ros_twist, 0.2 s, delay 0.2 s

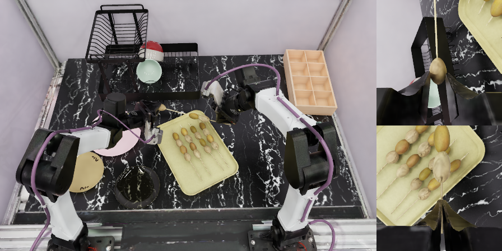R 381 -138 130, 20 64 -74, 95 -30 1, 2. L 442 69 125, 43 -83 -35, -37 19 -91, 21. Camera -151 -25 956, 53 -1 -85, -4 -100 -1

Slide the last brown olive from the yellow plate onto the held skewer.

right_twist: {linear: {x: 0.000, y: 0.000, z: 0.000}, angular: {x: 0.00, y: 0.00, z: 0.00}}
right_gripper: {position: 0.000}
left_twist: {linear: {x: -0.019, y: -0.049, z: -0.001}, angular: {x: -0.01, y: -0.03, z: 0.08}}
left_gripper: {position: 0.019}
